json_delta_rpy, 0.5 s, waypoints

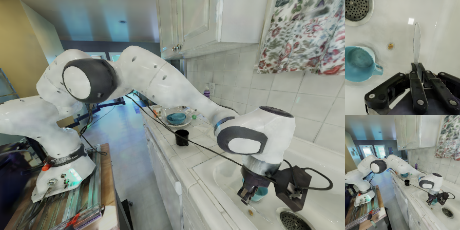R 547 -513 131, -3 2 -100, -100 -6 3, 8. Camera 215 -601 585, 46 80 -38, 85 -52 -7

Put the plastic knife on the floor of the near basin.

{"arm": {"position": {"x": 10.9, "y": -3.7, "z": -75.0}, "rotation": {"roll": -0.7, "pitch": -1.5, "yaw": -5.2}, "grip": 0.00}}
